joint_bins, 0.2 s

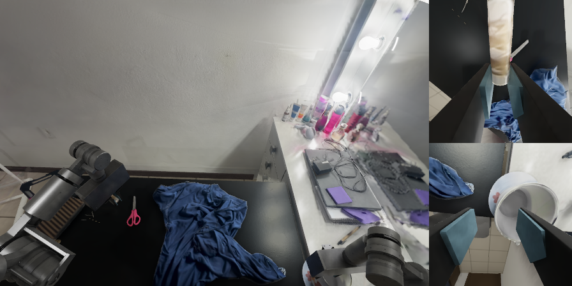R joints 104 -70 39 120 25 -111 -124, 221 -340 123, 0 0 -100, 7 -100 0, 48. L joints -116 -89 118 -80 -13 102 -88, 459 355 120, 1 -1 -100, 86 -51 1, 16. Torso joints 145. Base. Camera 78 -1 821, 69 -2 -72, -1 -100 1

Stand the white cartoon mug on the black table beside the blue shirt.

125 128 125 121 124 136 127 150 128 128 128 128 128 128 128 0 128 128 128 128
